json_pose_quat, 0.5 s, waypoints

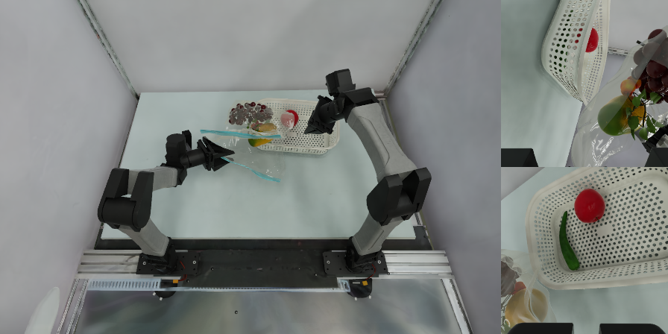R 370 -156 230, 45 31 -84, -27 -84 -46, 0. L 333 99 142, 47 -84 -27, 27 -16 95, 30. Camera -177 1 955, 50 3 -87, 0 -100 -3
{"right": {"position": [0.370, -0.156, 0.230], "rotation": [0.206, -0.939, 0.189, -0.199], "gripper": 0.000}, "left": {"position": [0.333, 0.099, 0.142], "rotation": [0.594, 0.753, 0.262, 0.106], "gripper": 0.030}}

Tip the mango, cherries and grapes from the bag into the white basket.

{"right": {"position": [0.389, -0.160, 0.230], "rotation": [0.186, -0.939, 0.169, -0.236]}, "left": {"position": [0.358, 0.088, 0.155], "rotation": [0.621, 0.738, 0.232, 0.126], "gripper": 0.000}}
